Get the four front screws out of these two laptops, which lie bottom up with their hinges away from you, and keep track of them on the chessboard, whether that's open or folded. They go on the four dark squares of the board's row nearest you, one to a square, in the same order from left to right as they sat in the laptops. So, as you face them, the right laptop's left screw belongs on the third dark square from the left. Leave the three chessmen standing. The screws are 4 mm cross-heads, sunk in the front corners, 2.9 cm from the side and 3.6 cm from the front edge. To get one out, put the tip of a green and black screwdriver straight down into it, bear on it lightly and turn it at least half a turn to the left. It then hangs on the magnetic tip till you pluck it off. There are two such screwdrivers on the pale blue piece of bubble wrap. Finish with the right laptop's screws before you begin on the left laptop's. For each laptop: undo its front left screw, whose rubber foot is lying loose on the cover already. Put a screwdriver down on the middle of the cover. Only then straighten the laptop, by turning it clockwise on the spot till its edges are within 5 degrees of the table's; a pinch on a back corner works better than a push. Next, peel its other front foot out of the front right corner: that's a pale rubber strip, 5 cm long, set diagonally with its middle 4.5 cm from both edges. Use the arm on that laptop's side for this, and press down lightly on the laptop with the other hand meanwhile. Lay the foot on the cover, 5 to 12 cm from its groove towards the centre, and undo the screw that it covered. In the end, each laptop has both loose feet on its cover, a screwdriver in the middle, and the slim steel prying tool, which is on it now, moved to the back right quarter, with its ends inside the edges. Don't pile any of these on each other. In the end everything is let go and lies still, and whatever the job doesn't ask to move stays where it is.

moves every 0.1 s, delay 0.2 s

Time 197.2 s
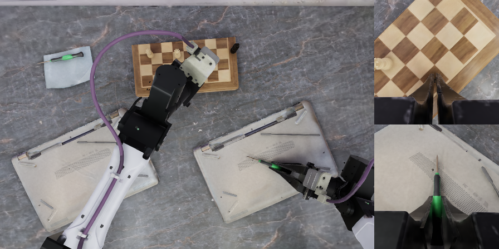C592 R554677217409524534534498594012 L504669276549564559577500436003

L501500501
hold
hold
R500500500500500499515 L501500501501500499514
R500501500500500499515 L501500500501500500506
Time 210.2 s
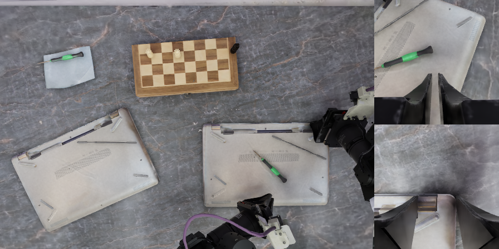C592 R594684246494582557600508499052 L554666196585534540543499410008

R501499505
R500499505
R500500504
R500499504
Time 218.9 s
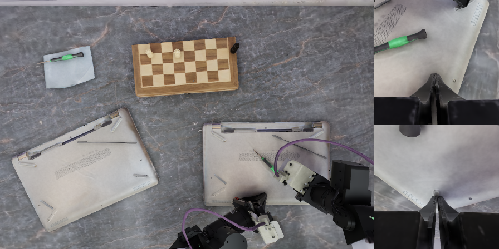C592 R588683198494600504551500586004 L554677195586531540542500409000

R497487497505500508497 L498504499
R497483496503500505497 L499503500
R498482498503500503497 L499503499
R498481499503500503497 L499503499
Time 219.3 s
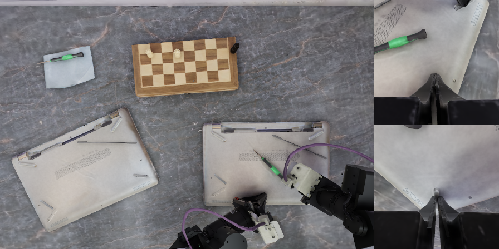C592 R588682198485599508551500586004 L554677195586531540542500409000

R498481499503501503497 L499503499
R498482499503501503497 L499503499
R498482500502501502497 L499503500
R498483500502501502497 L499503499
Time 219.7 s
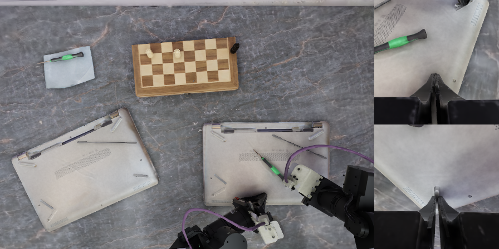C592 R588682198485598509550500587004 L554677195586531540542500409000

R498484500502501502497 L499503500
R499486501503501502497 L499503499
R500486505505501502497 L499503500
R501489508505501501497 L499503499
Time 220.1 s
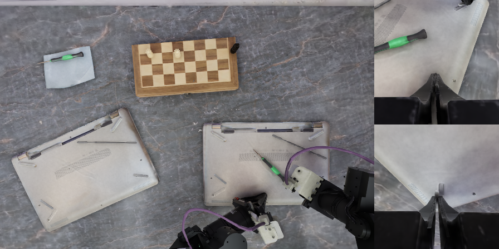C592 R587681196484598506550503587004 L554677195586531540542500409000

R501494508504501500497 L499502499
R501499505 L499503499
R500502502 L499503499
R501502502 L499503500
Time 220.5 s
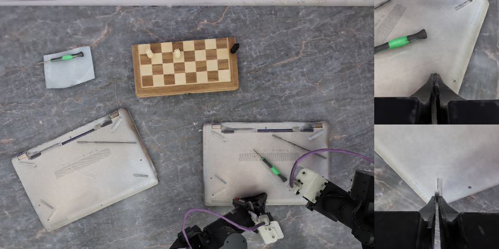C592 R587677197482598510551500586004 L554677195586531540542500409000

R500502502 L499503500
R501502502 L499502500
R501502502 L499502499
R501502501 L499502499
L499502499
L499502500
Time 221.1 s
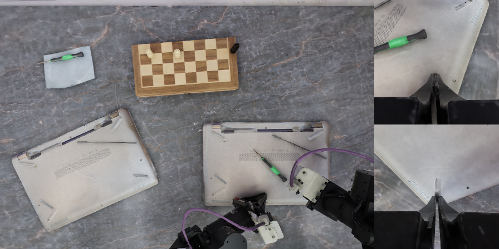C592 R587677198483598511551499586004 L554677195586531540542500409000

R500502499 L499502500
R500502498 L499502500
R497501500497508499497 L499502499
R495501503496516498496 L499502499
R487500512494526496497 L499502499
R480498523494532494497 L499502500
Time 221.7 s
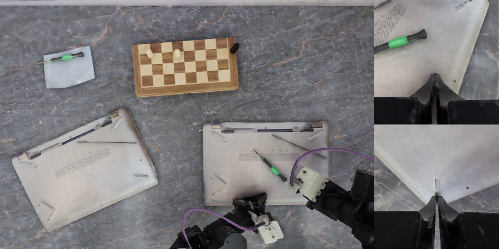C592 R587677197483598511553500585004 L554677195586531540542500409000

R475496532495533492497 L499503500
R475497533495533492497 L499503500
R481501528497525493497 L499503499499500502500
R487504522499518495497 L499504499
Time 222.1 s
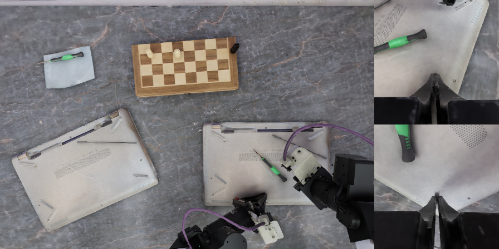C592 R580678204489599508572502570004 L554677195586531540542500409000

R495508510499510496497 L498499498499500503500
R499509507500505497497 L497495499498500504500
R500507505501502497497 L497486499498500504500
R500506503 L497476499499500503500
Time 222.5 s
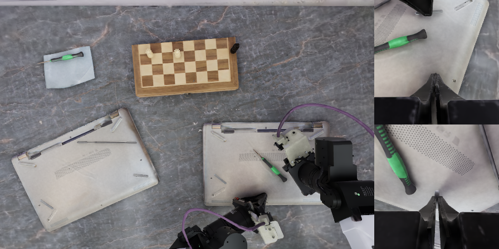C592 R575680209493600506582502556004 L554677195586531540542500409000

R500504501 L500469500
R501503499 L504463502501500498500
R501503497 L507463505503499495500
R501503496498499498497 L509463506504499493500
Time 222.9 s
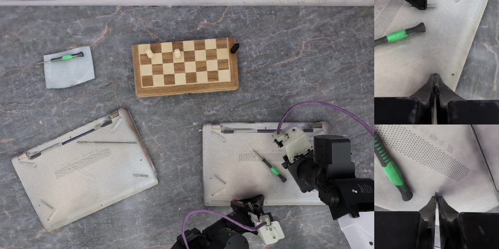C592 R575681211493599508583501556004 L551677193584539538541499409000

R501503496498500498497 L511463506504499492500
R501503496498499498497 L511463507504499492500
R501503496 L511463507504499492500
R500503496 L511463507504499492500
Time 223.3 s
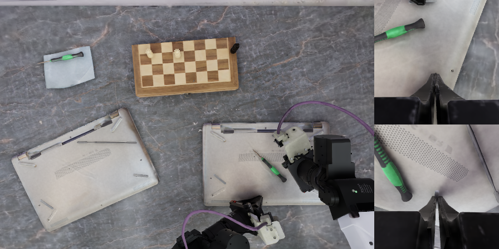C592 R575681211493599509583501556004 L551677193584540537541499409000

R500503497 L511464507504499491500
R500502498 L511465507505499491500
L512465507505499490500
L513466507505499489500
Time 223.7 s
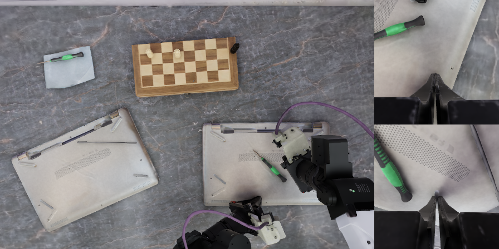C592 R575682210495600508583500556004 L550677192583543537541499409000

L512467508505499489500
L511471507505499490500
L509478505504499492500
L507486503503500494500
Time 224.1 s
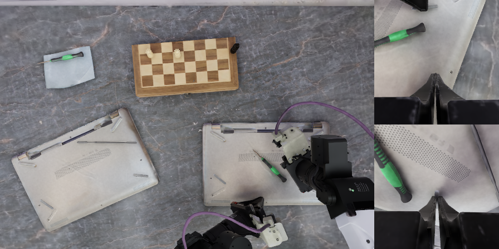C592 R576682210495600507583500556004 L551674193584540537541499409000

L503493503502500497500
L501498502
hold
L500503499
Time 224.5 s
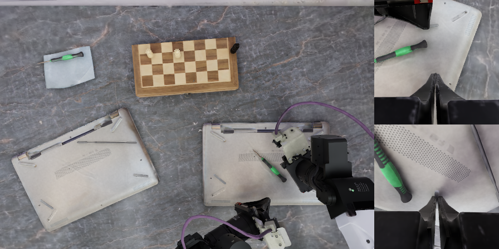C592 R576682210495600507583500556004 L554669194586533539541499409000

L499503500
L499503500
L499503500
L499503499
L499503500
L499503500
L499503500
L500503499
R500500500500500500523 L499503499
R500500500500500500523 L499503499
R500500500500500500521 L499503500
L499503500
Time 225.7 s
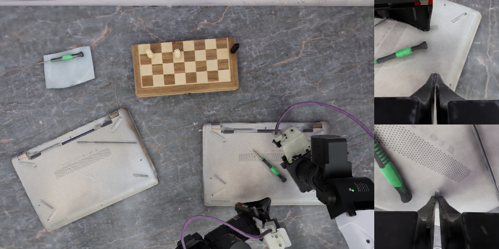C592 R576682210495600507583500556015 L554668194586533539541499409000

L499503500
L499503499
L500503499
R500497498 L495500499
R500494496498500500500 L490498500
R498486499500500501500 L480494500
R496478502502500502500 L472491499
R489471515513498509500 L468491500
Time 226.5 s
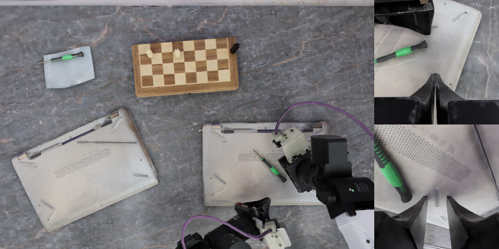C592 R576682209495600507583500556027 L553668194586533539541499409000

R481463528525497516500 L472491501
R472457538540495526500 L482497499
R467457541550493533500 L489503496
R467463535553490537500 L493506495
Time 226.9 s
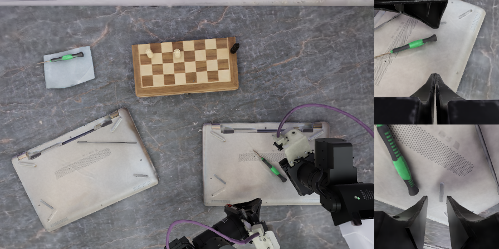C592 R572677211488598514582502558027 L546664195585532541543500410000

R467463535555488537500 L494507495
R468464530555486534500 L493507495
R469461526555484531500 L495505496
R474463519550484526500 L497500498
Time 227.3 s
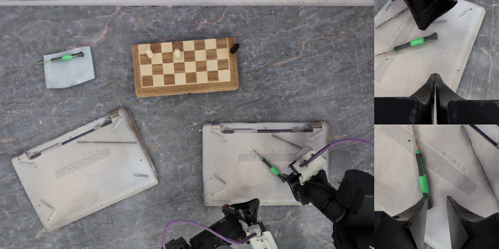C592 R564672215458576549579504561027 L545665195585533540542500409000

R479465514545485522500 L500496500
R486474510535488516500 L501495500
R490484505527490512500 L501497501
R494493504516494508500
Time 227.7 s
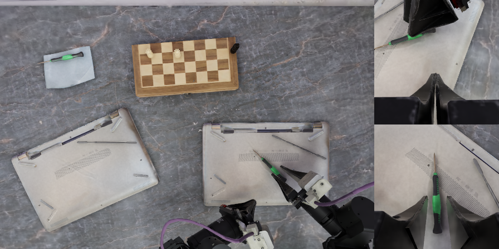C592 R557672215437543565572502569027 L543666194586534538541499409000

R497499502508496505500
R499493504507498503500
R500490505506498502500
R500490504505499502500
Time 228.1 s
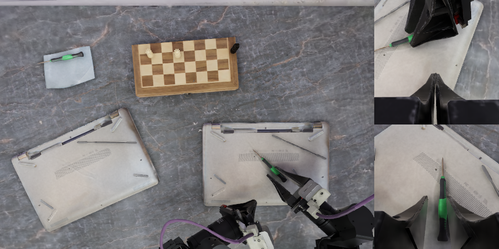C592 R555674214431531566569500572027 L544665194586534538541499409000

R500491504504499502500
R501491503504499502500
R501492503504499502500
R501494502503499501500
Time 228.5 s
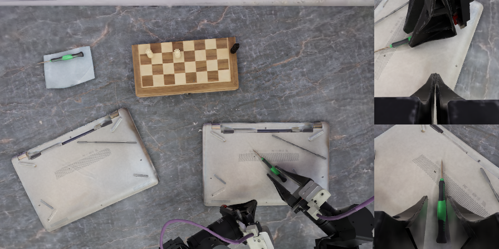C592 R554673215431529566569499573027 L544665194586533539541499409000

R500496501
R499498500
hold
hold
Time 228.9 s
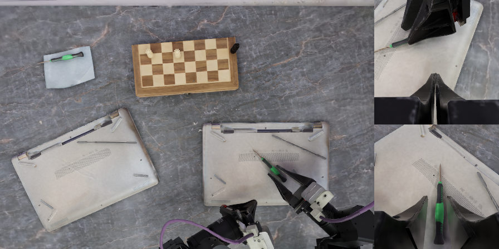C592 R555671216430527566568498573027 L544665194586533539541499409000

hold
R502500502502501500500
R504500504503501500500
R505505504503502500500
R505510503
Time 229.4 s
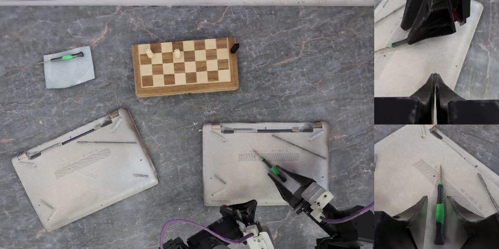C592 R555671216430526566568498573027 L544665194586533539541499409000

R503513501
R502513500500501500500
R501511499
R500509498499501500500
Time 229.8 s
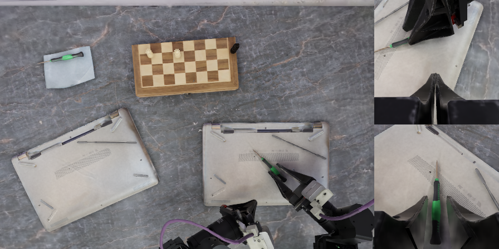C592 R556674216431525567569498572027 L544665194586533539541499409000

R500505499
R500502500
hold
R501502500
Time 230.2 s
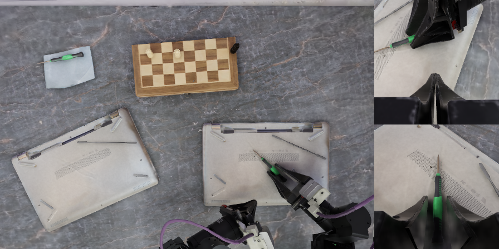C592 R556677216431526567569499572027 L544665194586533539541499409000

R501502500
R501502500
R501502500
R501502500
R501502500
R501502500
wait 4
R501501500500500499473
R500501500500500500473
R500501500500500500483
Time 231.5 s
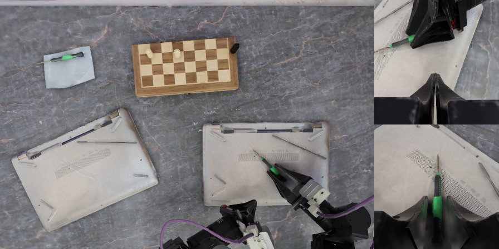C592 R556677216431526568570499572022 L544665194586533539541499409000

R499501500500500500489
R499501499500499500489
R500501499500500500489
R500501497497500501490
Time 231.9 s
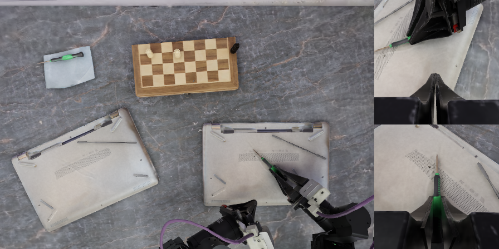C592 R556677216431526568570498571011 L544665194586533539541499409000

R498501494495500501490
R498497491490501503490
R498493488486502505490
R503489485477507510490
R507484484469512514490
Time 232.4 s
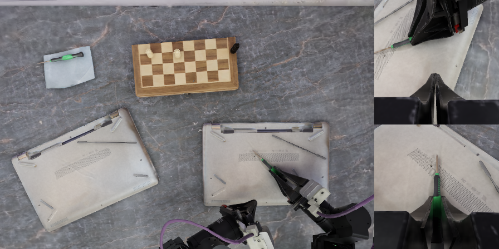C592 R556677214431529567570503571012 L544665194586533539541499409000

R516480484461520518490 L501500498
R520479481454525520490 L501500497500502500500
R524481477450529520490 L507499499499507498500
R525482474447531519490 L513499501499513497500
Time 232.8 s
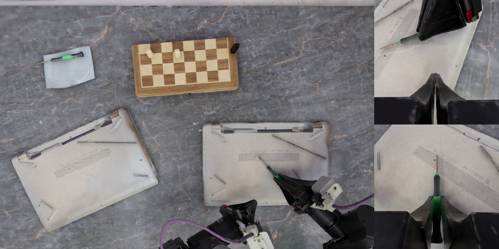C592 R559673211436538567577524559012 L544665194586533539541499409000

R526481472447533517490 L524499515498522493500
R526479471448533515490 L535494526499529489500
R526478470448534513490 L542490539499534485500
R526480468447535512490 L542490542500538483500
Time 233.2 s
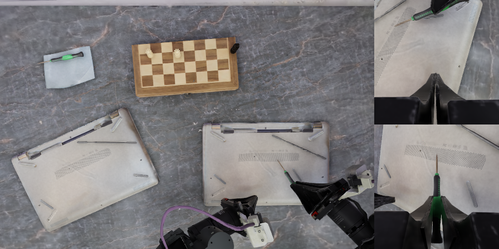C592 R569667207450559563583553517012 L546668198589533530534496406000

R525480467447536510490 L539492539500539483500
R526480467448537508490 L534497536501538484500
R526482468449537506490 L527503528501534487500
R526485468449537504490 L522506523502529489500
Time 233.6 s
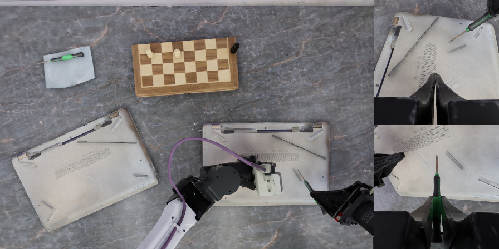C592 R581661201464584541574553458012 L559668222599516503504494400000

R525491472451536502490 L514506514502521493500
R524494475452535500490 L509503508502515496500
R520499481461529499490 L504499499500510499500
R516502486469524498490 L503495495499507499500
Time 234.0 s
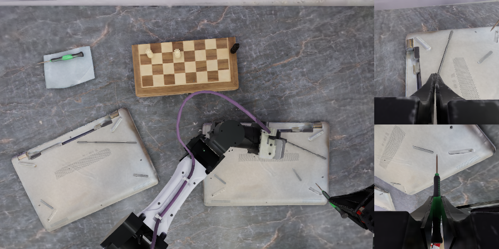C592 R589660197472595516555530422012 L565671233599506486486499401000

R509503490480515499490 L500497492499505500500
R504502494489509499490 L500499493499504501500
R501498495494504500490 L500499494499504501500
R500496495496503500490 L500499494499504501500
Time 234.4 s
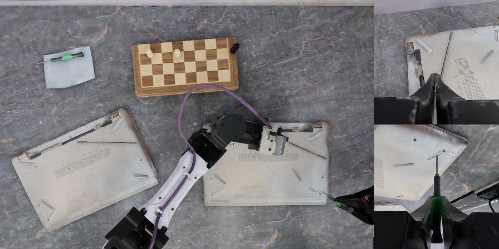C592 R594664195474596495538505408012 L566670234598504482482500402000

R500495495497502500490 L500498495499503501500
R499495495497502500490 L501499497
R499495496497502501490 L501500498
R499495496497502501490
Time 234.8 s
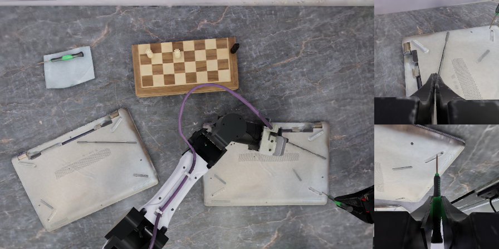C592 R594664195475596493537503407012 L566670233598505480480499402000

R499495496497501501490
R499494496497501501490
R499494496
R500494496
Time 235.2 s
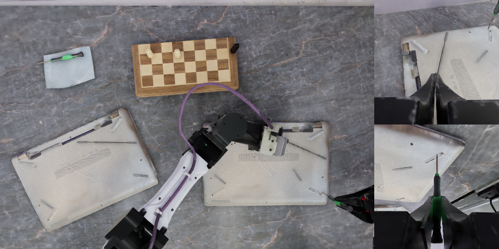C592 R594665194474596493536503407012 L566670233598505479479499402000

R500495498
R500497499
hold
hold
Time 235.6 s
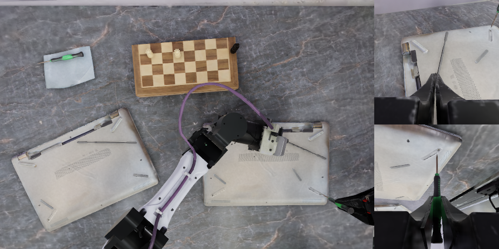C592 R594663193474596491535501406012 L566670233598505479479499402000

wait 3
R501502501
R501503500501500499490
R501505500
R501507500
R501507499
R500507499
R499507498
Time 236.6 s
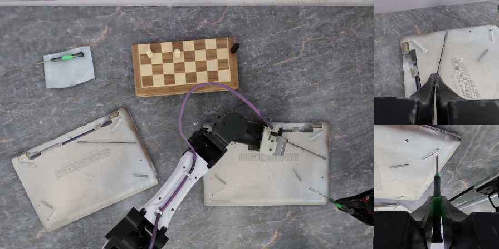C592 R595663193474596491535501406012 L566670233598505479479499402000

R499507497
R499507497
R499506497
R499504498
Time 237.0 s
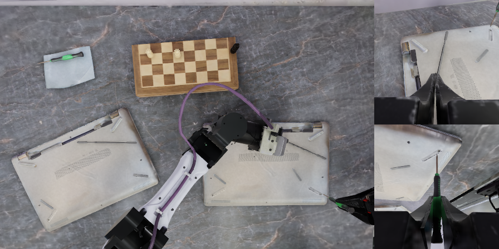C592 R595664194474596491535501406012 L566670233598505479479499402000

R500502499
hold
hold
hold
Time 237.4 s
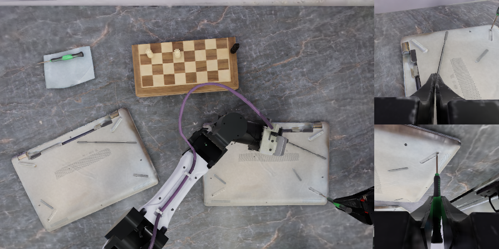C592 R594666193474596491535501406012 L566670233598505479479499402000

R500498499
R500497499
R500498499
R500498500
R499498500
